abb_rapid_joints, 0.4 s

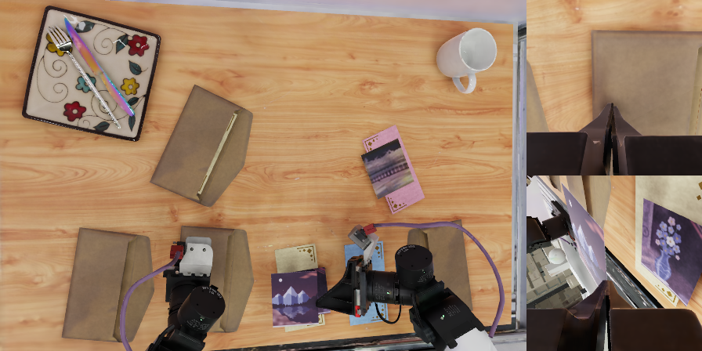R joints 25 86 40 -14 -49 38, 189 -59 89, -3 82 -57, 0 -57 -82, 1. L joints -29 74 30 -11 -15 -20, 253 198 28, 59 -5 -81, -7 -100 0, 0. Camera 448 204 857, -2 -18 -98, 1 -98 18
T_ROB_R: MoveAbsJ [25.2,86.1,40.2,-14.2,-49.1,37.7], vmax, fine, tool0;
T_ROB_R: g_MoveTo 1.2;
T_ROB_L: MoveAbsJ [-29.2,74.2,30.1,-11.4,-14.6,-20.2], vmax, fine, tool0;
T_ROB_L: g_MoveTo 0.0;

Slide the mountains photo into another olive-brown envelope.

T_ROB_R: MoveAbsJ [39.5,97.1,41.0,7.8,-33.1,56.8], vmax, fine, tool0;
T_ROB_R: g_MoveTo 0.0;
T_ROB_L: MoveAbsJ [-29.5,75.0,28.6,-11.0,-14.0,-21.1], vmax, fine, tool0;
